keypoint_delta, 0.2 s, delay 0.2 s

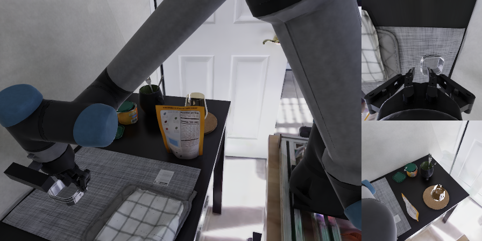R -300 456 442, -4 96 27, -93 -14 33, 38. Camera 536, -3 54 84, 100 6 0

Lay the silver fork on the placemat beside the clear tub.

R499497499500500501500499501
